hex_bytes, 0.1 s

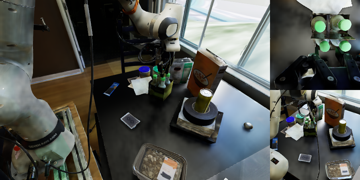R 161 434 647, -1 100 -1, 67 1 74, 42. Camera 627, -1 65 76, 100 2 0

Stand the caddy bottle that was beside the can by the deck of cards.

8027F8870800800800848
